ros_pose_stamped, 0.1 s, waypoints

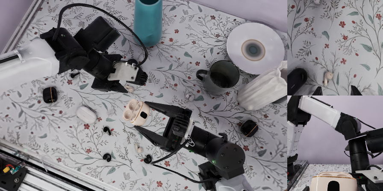R 279 20 235, 2 98 20, 100 -2 2, 54. L 369 115 99, 6 -55 -83, -100 -9 -1, 34. Camera 185 -14 757, 25 10 -96, 37 -93 0
right_pose: {position: {x: 0.2789, y: 0.0196, z: 0.2351}, orientation: {x: -0.448, y: -0.447, z: -0.557, w: 0.537}}
right_gripper: {position: 0.0539}
left_pose: {position: {x: 0.3689, y: 0.1148, z: 0.0993}, orientation: {x: 0.706, y: -0.646, z: 0.216, w: 0.193}}
left_gripper: {position: 0.0340}

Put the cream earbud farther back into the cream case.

right_pose: {position: {x: 0.2789, y: 0.0195, z: 0.2353}, orientation: {x: -0.446, y: -0.448, z: -0.560, w: 0.536}}
right_gripper: {position: 0.0486}
left_pose: {position: {x: 0.3769, y: 0.1147, z: 0.0820}, orientation: {x: 0.718, y: -0.649, z: 0.184, w: 0.172}}
